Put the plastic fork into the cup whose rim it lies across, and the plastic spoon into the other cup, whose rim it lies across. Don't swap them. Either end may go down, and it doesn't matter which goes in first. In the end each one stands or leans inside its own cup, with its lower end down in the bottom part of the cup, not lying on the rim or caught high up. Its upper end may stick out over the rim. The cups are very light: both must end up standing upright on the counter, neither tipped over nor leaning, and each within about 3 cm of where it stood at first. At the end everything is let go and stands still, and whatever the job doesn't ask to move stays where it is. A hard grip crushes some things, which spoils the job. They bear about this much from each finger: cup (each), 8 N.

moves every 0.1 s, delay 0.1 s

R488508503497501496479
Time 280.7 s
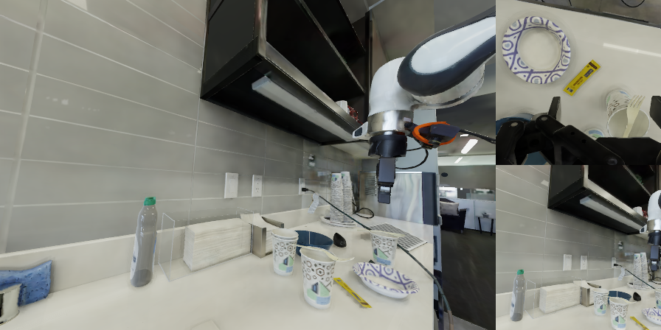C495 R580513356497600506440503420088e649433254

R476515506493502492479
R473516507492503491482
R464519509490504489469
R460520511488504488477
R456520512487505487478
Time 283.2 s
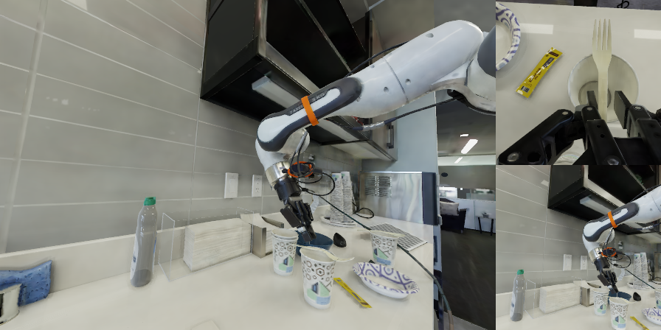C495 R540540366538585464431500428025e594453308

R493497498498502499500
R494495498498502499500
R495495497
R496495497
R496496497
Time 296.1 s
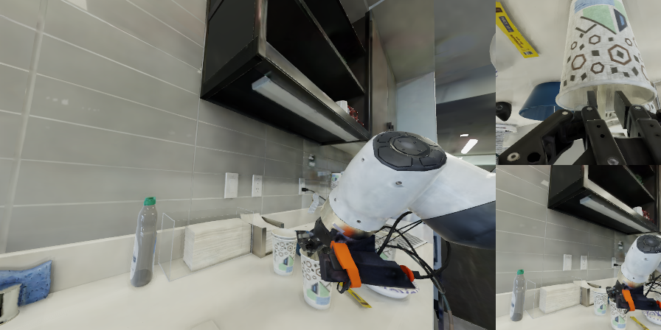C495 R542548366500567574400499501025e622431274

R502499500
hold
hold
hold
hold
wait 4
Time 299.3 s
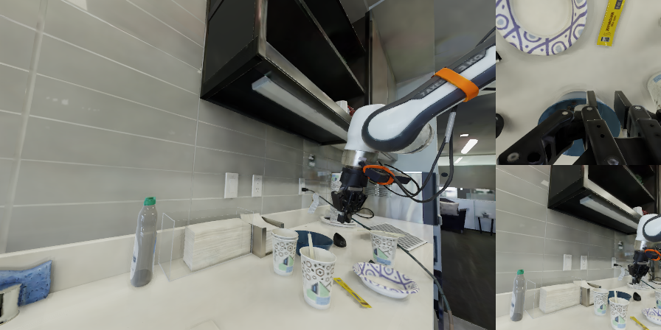C495 R574531387492598520409501459025e635431275

R521504536487485494505
R523504538486485493505
R522504537487486493500
R524505540488486493500
R525507541488485492500
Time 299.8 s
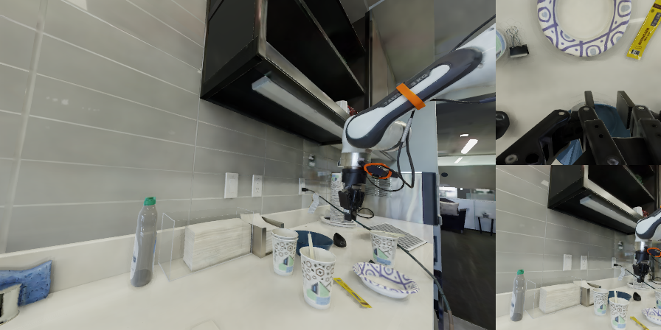C495 R586531397498600505418501443030e628433285

R523508538488486493500
R524510539488486492500
R525512541488485492500
R523512539489486492500
R524514540489486492500
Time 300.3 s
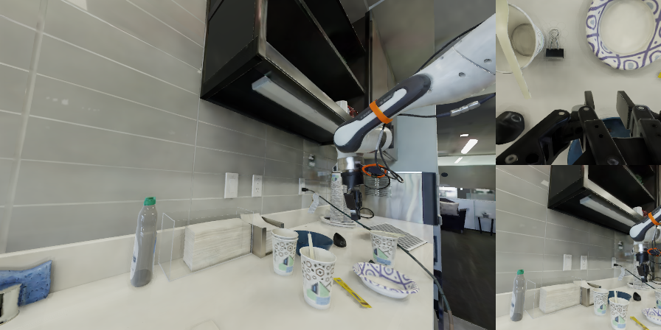C495 R597533407509599493429502430030e620438298

R522514538490487492500
R521514536491488492500
R517512532493489493500
R514510528494490493500
R513508524495492493500
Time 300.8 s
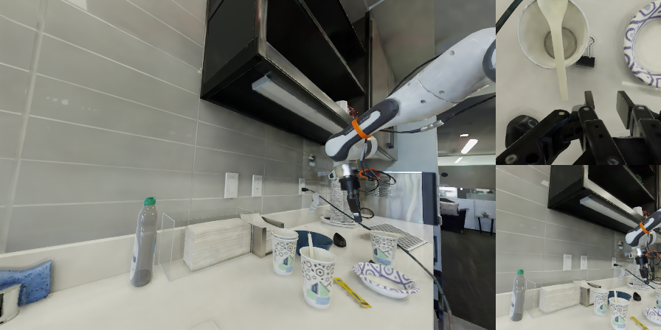C495 R606537417518597486440500420030e614445311

R511506520496493494500
R510505518496494494500
R509505516496494495500
R509504515497495495500
R509505514497495495500
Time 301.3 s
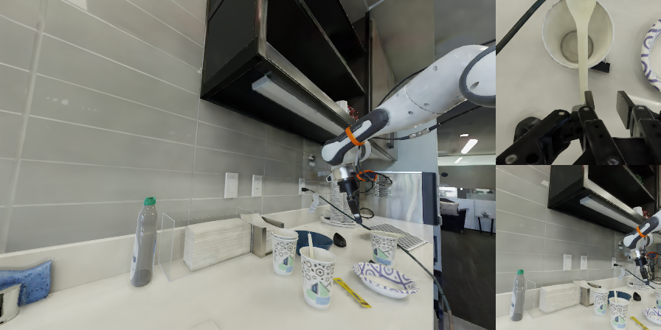C495 R610538422524596484445500417030e612450316

R509505514497495495500
R507505512497496496500
R504504510497497497500
R502504508498497497500
R501503507498498497500
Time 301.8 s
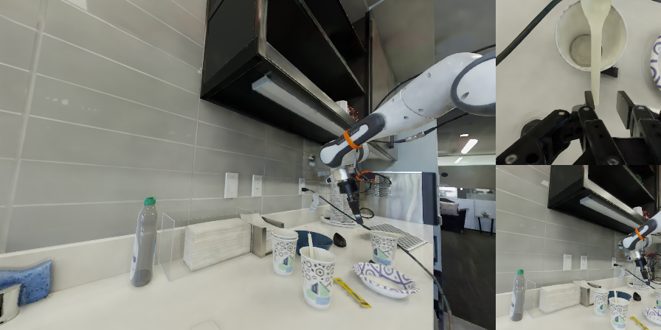C495 R612539424527595483447500415030e611452319

R501503507498498498500
R501502506498498498500
R501503506
R501502505
R500501503
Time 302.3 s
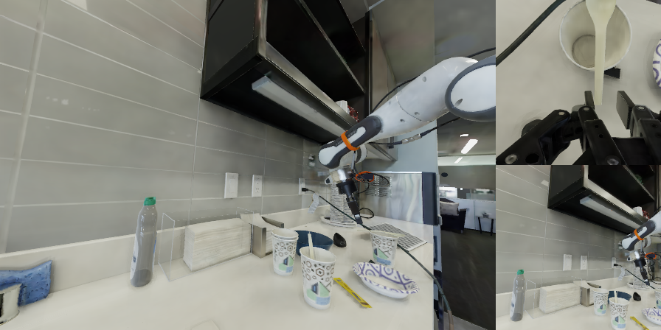C495 R612540425528594482449499414030e611454320

hold
hold
hold
hold
hold
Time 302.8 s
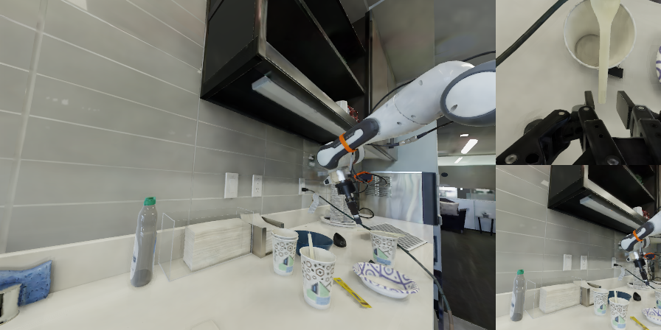C495 R612540426529594482449500414030e610455321

R500500498
R500500498
R500500498
R499500498
R499500498
R501510496500501500500
R502519495500502500500
R503526494
R503531496502503501500
R502528499503503501500
R500524501503503501500
R498516502503502501500
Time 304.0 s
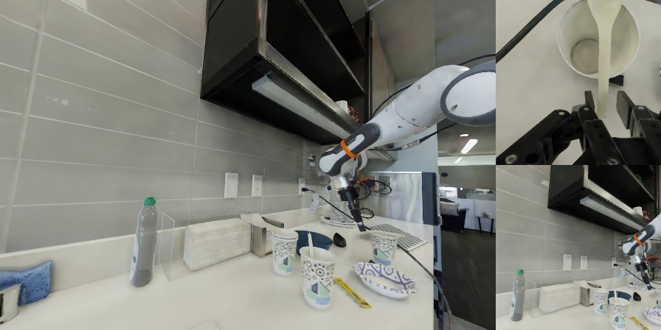C495 R615547423530593480448498414030e610455321

R497510504503502501500
R496507505503502501471
R495506505503502501471
R495506505503502501475
R495506505503502501484
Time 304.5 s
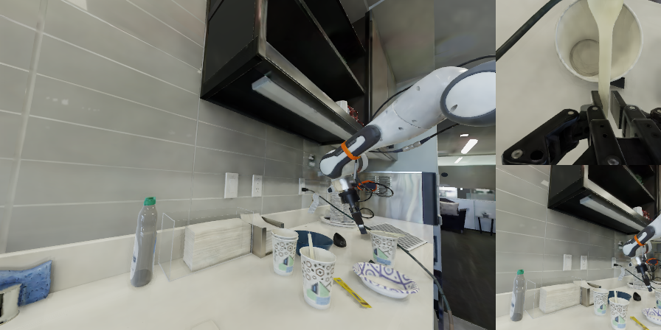C495 R615549423530593480448498415013e610455321

R496506504503502501491
R496506503502501501491
R496505502501501501491
R497505500
R498504500
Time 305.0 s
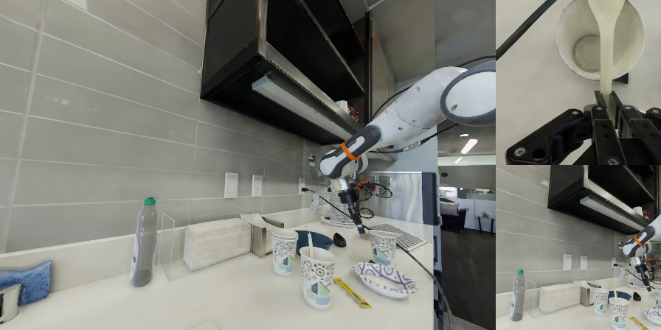C495 R614549424529594482447500415010e610455321

R499504499
R500504499
R500496499501500503491
R500487499503500505491
R500479499506500510491
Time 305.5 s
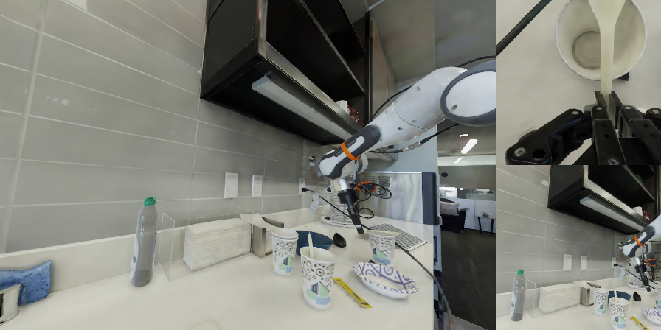C495 R614549425528594483446500416010e610455321

R500472497508500514491
R503472494506499511491
R504475491503498508491
R502481491501497504491
R500487493500497502491
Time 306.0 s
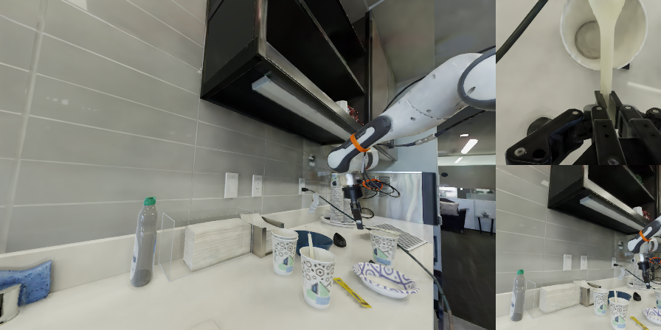C495 R614545426517598490444501417010e614450317

R500490495499497501491
R501491496499497501491
R502490497
R502491497
R502494497
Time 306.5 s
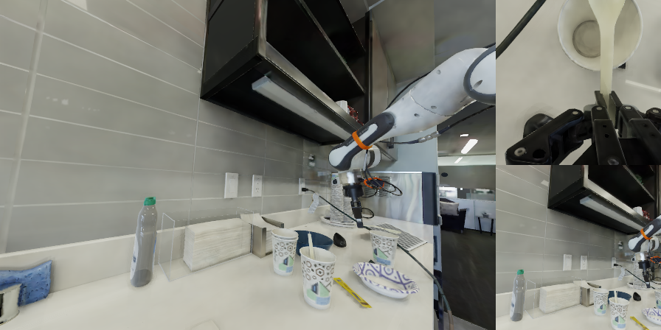C495 R613544425516598491446500416010e615449315

R502497496
R502499496
R501501497
hold
hold
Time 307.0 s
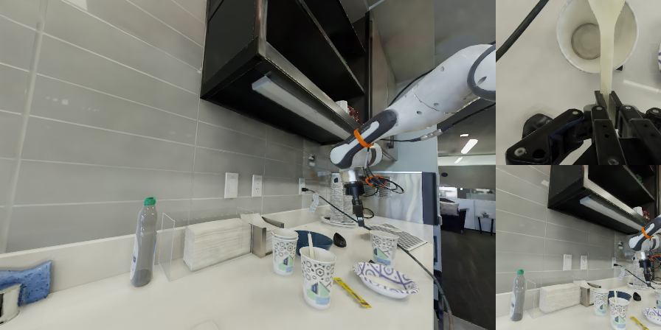C495 R614542424515598490447499415010e616448315

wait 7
R499493503504500504491
R498485504507500509491
R495476506511500516491
R493469506514499521491
R492468504516499524491
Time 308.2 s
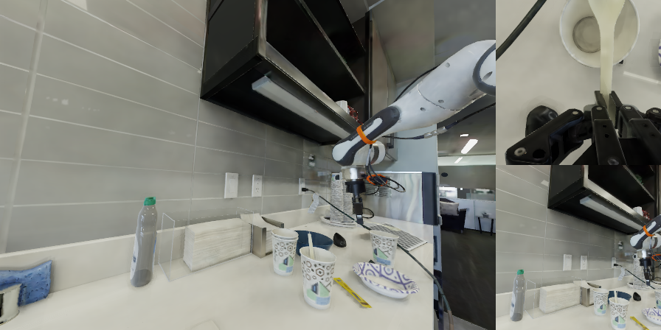C495 R613539426508600494447499415010e618446313

R491469502516499525491
R491474500517499525491
R491479500517500525491
R495487499517500524491
R499492497517500524491
